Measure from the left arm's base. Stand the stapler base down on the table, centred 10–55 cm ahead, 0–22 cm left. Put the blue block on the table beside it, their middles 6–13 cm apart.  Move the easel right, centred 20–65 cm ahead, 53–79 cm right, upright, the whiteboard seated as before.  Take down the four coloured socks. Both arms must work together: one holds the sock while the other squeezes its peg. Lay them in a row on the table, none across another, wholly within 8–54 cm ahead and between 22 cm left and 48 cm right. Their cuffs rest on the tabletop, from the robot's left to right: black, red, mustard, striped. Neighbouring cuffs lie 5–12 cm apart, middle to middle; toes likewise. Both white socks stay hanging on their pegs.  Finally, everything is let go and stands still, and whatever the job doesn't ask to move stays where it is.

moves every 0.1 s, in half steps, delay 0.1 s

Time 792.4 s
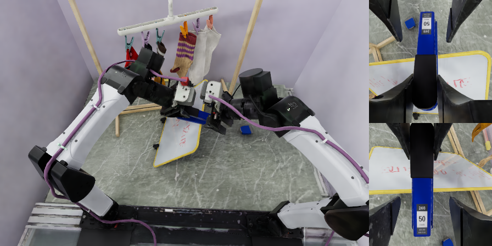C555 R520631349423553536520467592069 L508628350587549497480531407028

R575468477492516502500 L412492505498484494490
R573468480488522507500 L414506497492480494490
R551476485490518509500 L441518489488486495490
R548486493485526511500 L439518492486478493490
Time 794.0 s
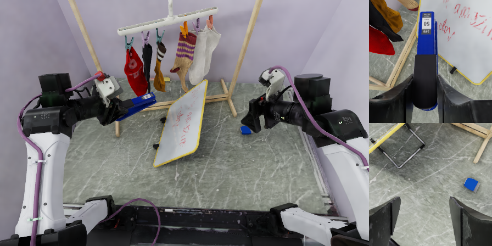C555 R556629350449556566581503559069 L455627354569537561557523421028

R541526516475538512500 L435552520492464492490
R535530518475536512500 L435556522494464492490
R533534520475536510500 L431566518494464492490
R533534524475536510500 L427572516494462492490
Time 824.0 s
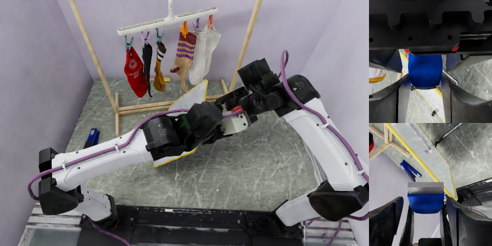C555 R529632346465585540544552427061 L527631343560546566541553426041

L498488498
R510478491502498498500 L469490490502496496490
R519454483504498498500 L441492482500494494490
R525440476506498498500 L424496474500492494490
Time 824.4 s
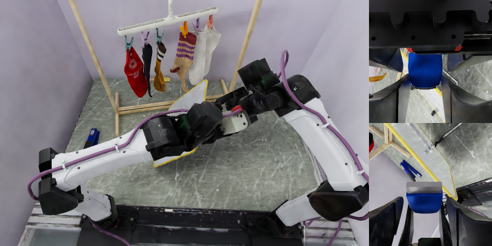C555 R529631346465585540544553427061 L525631343559546567542553426041

R525446484512496493500 L407500484497488490490
R523468491511494487500 L404510498497482490490
R520482499513492483500 L410528507494480492490
R515488511519490481500 L411538521493476490490
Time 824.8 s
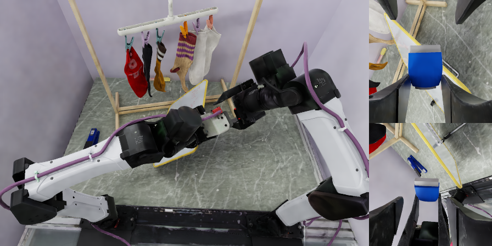C555 R531621344463581545544558432061 L513630340558543570549550429041

R511492521525490480500 L414538529493472488490
R508494528529488478500 L412536531493472486490
R504488536535488480500 L414530533493472482490
R498486540539488482500 L418528533495472480490
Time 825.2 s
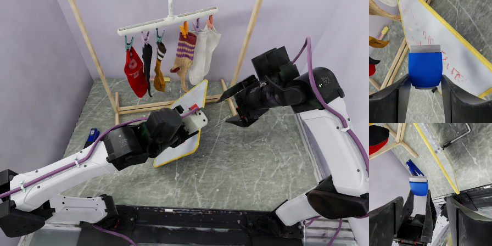C555 R533620346467579551551561439061 L499636345548544576560546435041

R494484540541488482500 L420532531495474480490
R494484538541486482500 L426536528493476480490
R496478538543486483500 L427536526493478480490
R498472538543486483500 L429536526493478480490
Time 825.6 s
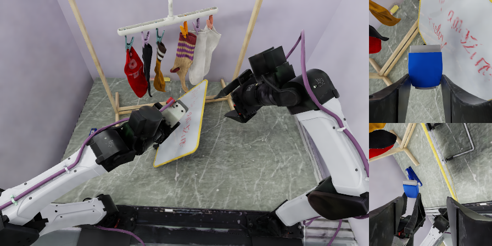C555 R532619351469574560558564451061 L485641351537543582574539446041

R498470538545488485500 L431542522493480480490
R496468538545488485500 L433546520495482480490
R494472538545488483500 L437550516495482480490
R494468538545488483500 L443554511495484480490
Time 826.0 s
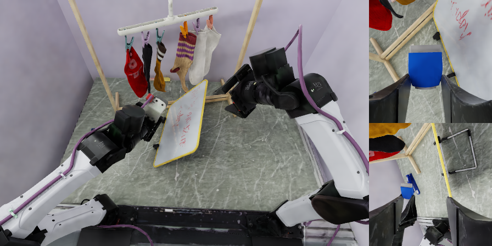C555 R532618356469566569565567465061 L471647355526544586585532457041

R494468540545488485500 L446556507495484480490
R494466538545488485500 L448558507497484482490
R494466538545488485500 L446562503497484482490
R494462538547488485500 L448564503497484482490
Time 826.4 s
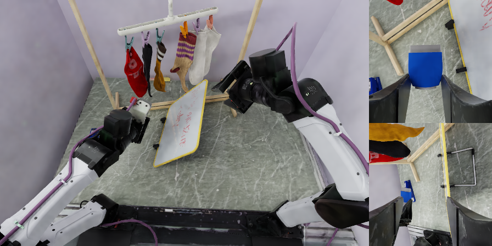C555 R531617361469557576571567479061 L460656356518546587592525468041

R496460538547488487500 L448564503499484482490
R496460538547488487500 L448564503499486482490
R496458538547488487500 L450564503499486482490
R496456538547488487500 L448564505499486482490
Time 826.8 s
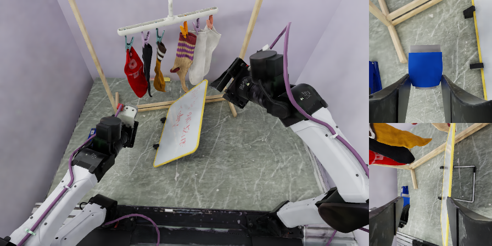C555 R530615365466546582576564495061 L449667357509548587596518480041

R496456540547490487500 L452562505501486482490
R498456540547490487500 L452564505501488482490
R498454538547490489500 L452562507501488482490
R498452536547488489500 L452562507501488484490
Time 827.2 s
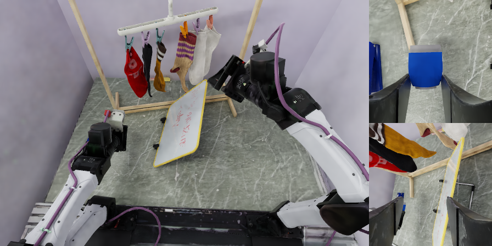C555 R529614369464536586580560508061 L439676356501550587599512492041

R498450536549486489500 L454566509501488484490
R496450532547486489500 L462564508501492486490
R494448534551484489500 L468566508501494488490
R492446537555482487500 L473564510503494488490
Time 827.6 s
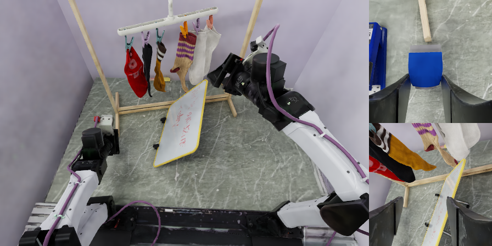C555 R529612375462525589583552521061 L429687356494553585600506504041

R490444539559480484500 L485562511506498492490
R490444541563478484500 L494562508508502494490
R487444543563478482500 L505552510510506495490
R485452543561478482500 L507544512512506497490
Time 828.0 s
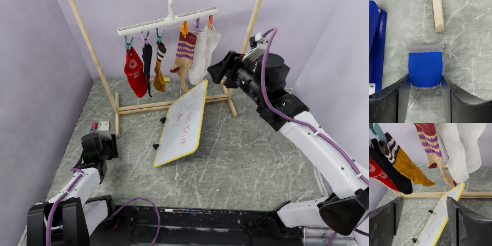C555 R529608382455506589584539539061 L424700356491556582600502510041

R484464535547482485500 L507526514514506497490
R484472529545484485500 L507506514514506499490
R485472525543484487500 L506498508510506499490
R487472525541486488500 L508498502506506498490
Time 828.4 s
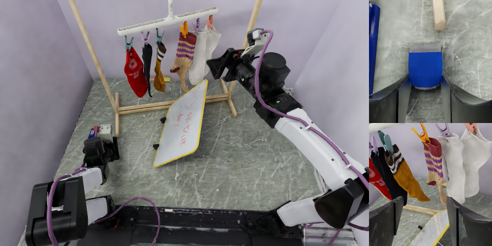C555 R528604387449494586582526550061 L424705357491554584600501509041

R489478519533488490500 L508502498504506498490
R489482515529490490500 L510506495502506498490
R491482513528490492500 L510506493502506498490
R493484514528490492500 L508508494
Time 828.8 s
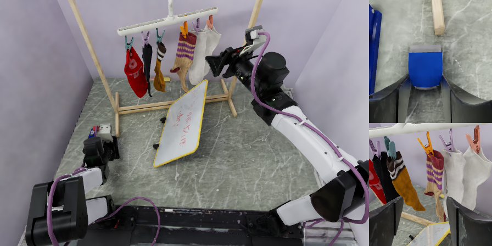C555 R527602391444485582580515558061 L424703358492552585600501509041

R493488518527492490500 L506506496
R493490518525492490500
R493490510522494493500
R494488506518496495500
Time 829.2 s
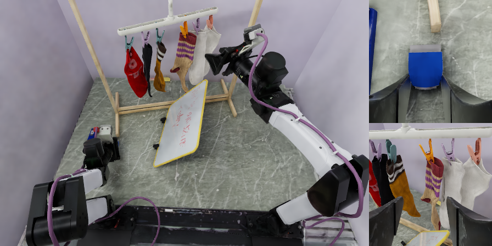C555 R526601393440479578578506562061 L425704358494551586600500507041

R498486500514498497500
R498488500512498499500 L498502498
R498490500510498499500 L498502498
R500492502508498500500
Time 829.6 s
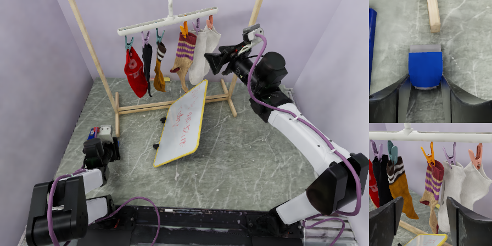C555 R526600394439477576578502563061 L425704358494551586600500507041

hold
R500502504
R500506502
R498506500
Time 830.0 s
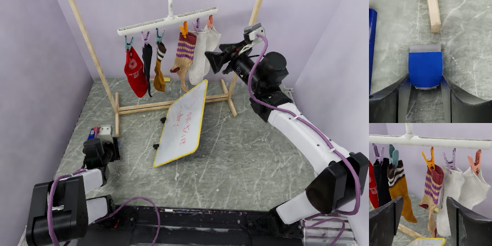C555 R526598394439474575577500564061 L425704358494551586600500507041

R498506500
R500506500
R500506500
R500506500
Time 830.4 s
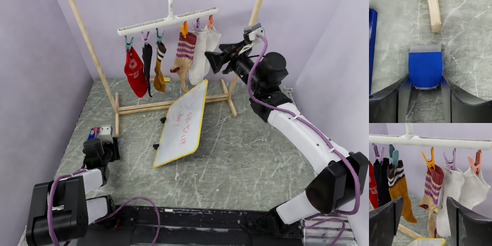C555 R526599394439474574577500564061 L425704358494551586600500507041

hold
hold
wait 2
L502502498498500500516
L502502498498500500516
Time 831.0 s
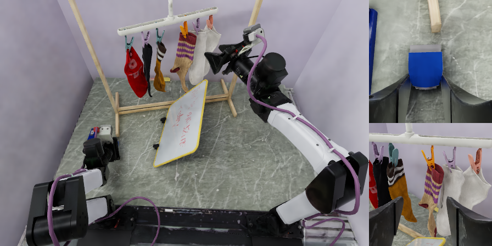C555 R526599394439474575577500564061 L425704358494551586600500507041

L502502498498500500515
hold
hold
hold
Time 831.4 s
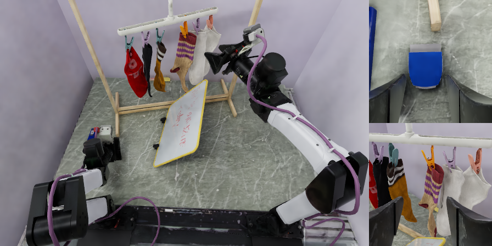C555 R526599394439474575577500564061 L425705357494552585600500507055

hold
L498496502
L498496502
L502460494502502500500
L507422488502506500500
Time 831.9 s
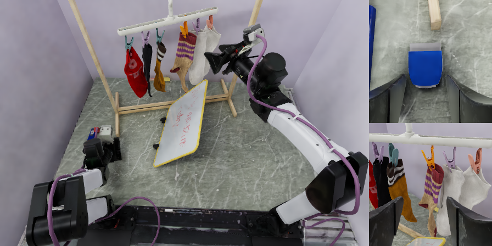C555 R526599394439474575577500564061 L425705357494553585600500507055

L520404493500518502500
L534410500496530502500
L550458497482544503500
L562494494474552502500
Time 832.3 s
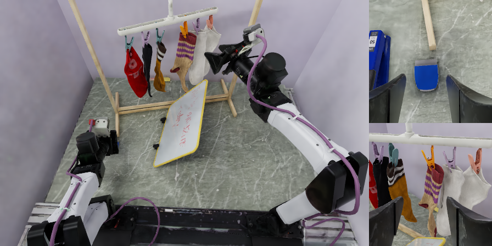C555 R526599394439474575577500564061 L426688359496544590600503503055

L566492502478558503500
L571482512484562503500
L573472518490564505500
L573468520492566504500
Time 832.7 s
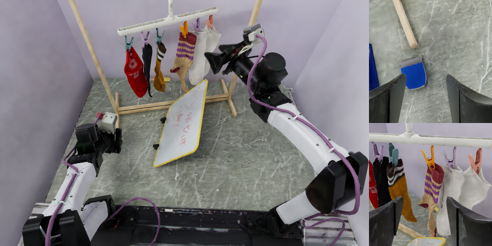C555 R526599394439474575577500564061 L433686359516555582597504478055

L573468518494566504500
L573468518494566502500
L571474512492566502500
L569480508492566502500
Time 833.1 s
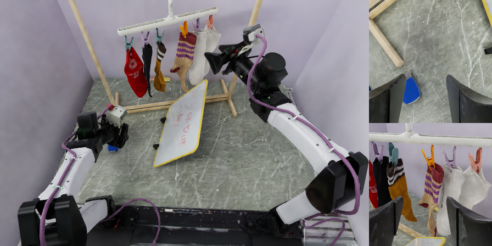C555 R526599394438475575577500564061 L441681363536558573588506452055

L562490500492566502500
L558498493492566502500
L553506485492566500500
L551510483492568500500
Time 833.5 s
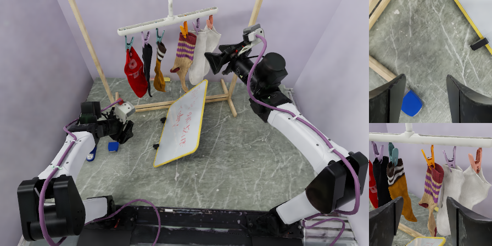C555 R526599394438475575577500564061 L447679365550562561573507433055

L551512479492568498500
L551512477492568498500
L551512475492568498500
L548512473490566499500
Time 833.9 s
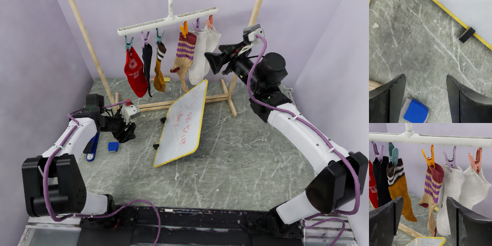C555 R526599394438475575577500564061 L451681365563567540548507413055

L548512473490566497500
L546512469488566497500
L538506470490548493500
L536504468490544493500
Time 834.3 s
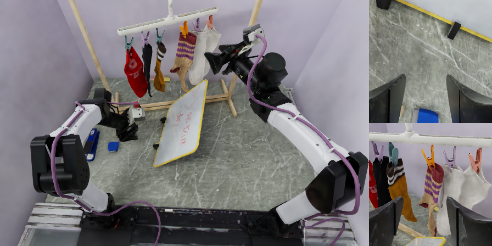C555 R526599394438475575577500564061 L455684365568571519521506403055

L534502468490540493500
L537502474490540493500
L537506476488542493500
L534506472486542493500
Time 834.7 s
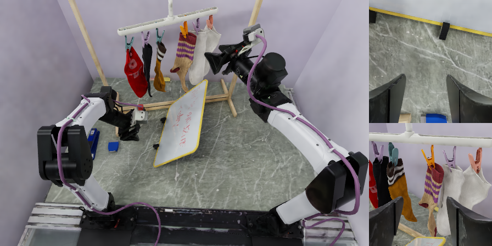C555 R526599394438475575577500564061 L458685364569572506503506400055

L530506472486540495500
L524502472486530495500
L518500471486518495500
L512498473488510495500
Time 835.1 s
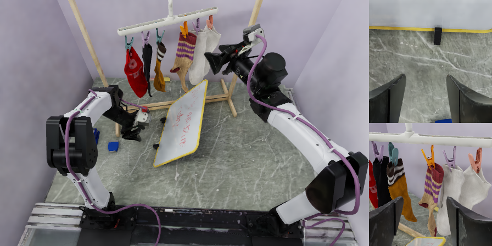C555 R526599394438475575577500564061 L461686363569572493486504401055

L511498477488506495500
L511498479488504495500
L511498481488502495500
L509500483490502495500
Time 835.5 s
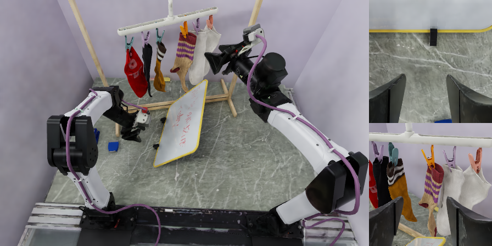C555 R526599394438475575577500564061 L461686362569572491484503401055

L509498487492502494500
L508498494496500496500
L508496498
L506496500
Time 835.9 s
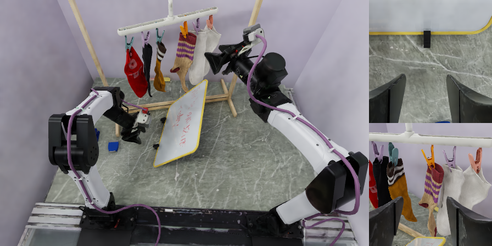C555 R526599394438475575577500564061 L462687360569571487483499402055

L504496502
hold
hold
hold
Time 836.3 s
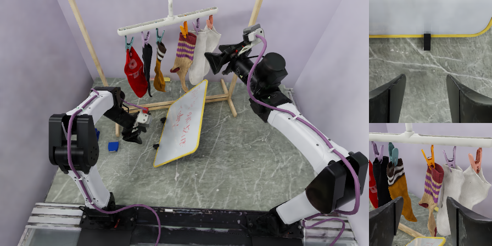C555 R526599394438475575577500564061 L463686360570570487482499402055

hold
L512526499500498494483
L524548497499498490483
L530564494497500486488
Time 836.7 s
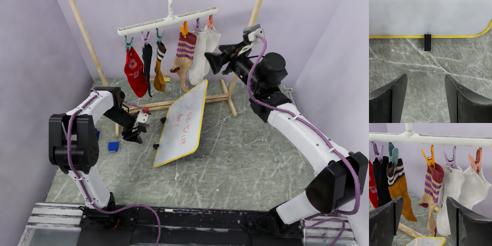C555 R526599394438475575577500564061 L463687360571569487483499401046

L534566496499500488500
L532558504501500490500
L530550506502498492500
L526540506502498494500
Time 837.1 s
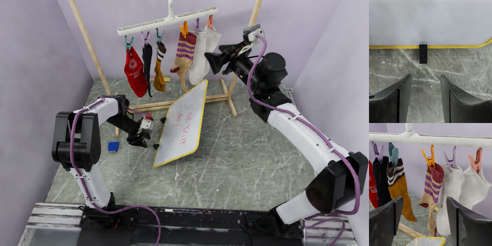C555 R526599394438475575577500564061 L468695358574565485482498402039

L522534505
L518530501
L518528501
L516526499
